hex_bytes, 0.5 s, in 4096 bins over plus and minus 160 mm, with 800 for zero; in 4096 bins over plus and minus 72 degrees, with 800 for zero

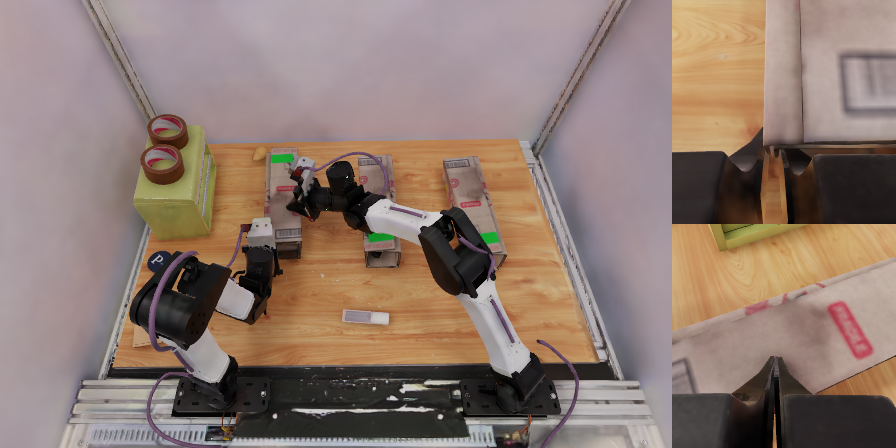R -134 841 616, -91 29 30, 32 0 95, 0. L -195 920 523, -7 41 91, 100 0 7, 7. Camera 951, -2 83 55, 100 2 0

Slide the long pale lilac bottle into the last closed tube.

7F27FB811814800804FFF7FA7FC7FD8028038019C5
